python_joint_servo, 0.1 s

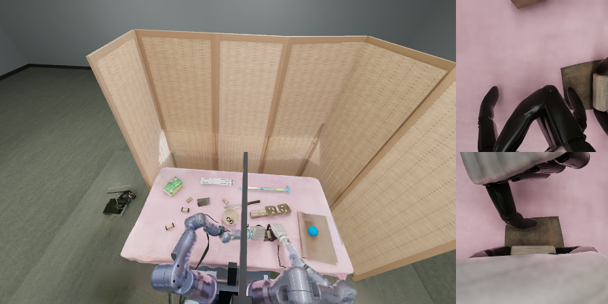R joints 0 -95 41 -93 -68 20 -49, 344 -233 14, -7 53 -85, 99 14 1, 49, tips -11 90 121, -24 131 139, -28 80 91, -40 81 72, -56 80 65. L joints -91 -112 -10 -67 55 26 67, 341 -139 17, 1 10 -99, 2 -99 -10, 97, tips 38 69 132, 49 154 131, 42 81 77, 52 80 59, 66 80 48. Camera -103 27 1233, 69 4 -72, 8 -100 2
right.servo_j([0.002, -1.654, 0.721, -1.616, -1.188, 0.351, -0.860])
right.gripper.move(0.049)
right.move_thumb(-0.011, 0.090, 0.121)
right.move_index(-0.024, 0.131, 0.139)
right.move_middle(-0.028, 0.080, 0.091)
right.move_ring(-0.040, 0.081, 0.072)
right.move_little(-0.056, 0.080, 0.065)
left.servo_j([-1.581, -1.956, -0.172, -1.168, 0.967, 0.453, 1.171])
left.gripper.move(0.097)
left.move_thumb(0.038, 0.069, 0.132)
left.move_index(0.049, 0.154, 0.131)
left.move_middle(0.042, 0.081, 0.077)
left.move_ring(0.052, 0.080, 0.059)
left.move_little(0.066, 0.080, 0.048)

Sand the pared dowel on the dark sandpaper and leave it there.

right.servo_j([0.011, -1.640, 0.718, -1.618, -1.149, 0.358, -0.884])
right.gripper.move(0.055)
right.move_middle(-0.029, 0.080, 0.091)
left.gripper.move(0.103)
left.move_index(0.049, 0.153, 0.131)
left.move_middle(0.042, 0.081, 0.076)
